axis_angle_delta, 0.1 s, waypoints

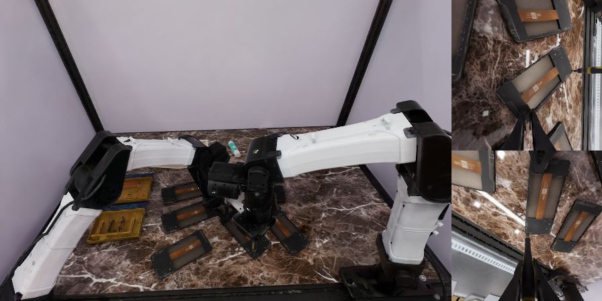R 108 -96 109, -1 -3 -100, 61 -79 2, 15. L 231 -32 23, -42 -40 -82, -89 0 46, 4. Camera -183 1 622, 77 -7 -63, -10 -99 -1

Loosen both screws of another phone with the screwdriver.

right position: 0.0 0.1 -0.9; rotation: 0.00 0.02 1.00 35.0; gripper: 0.0
left position: -0.1 0.0 -1.6; rotation: 0.91 -0.28 -0.31 1.4; gripper: 0.3
